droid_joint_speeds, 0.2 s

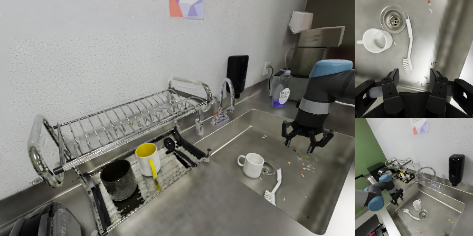R joints -188 -77 129 -142 -90 69, 451 75 115, 0 0 -100, -97 -22 0, 52. Camera 368 664 510, 73 -49 -48, -60 -80 -10

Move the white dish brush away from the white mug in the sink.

[0.07, 0.76, -0.08, -0.69, -0.01, 0.33, 0.46]
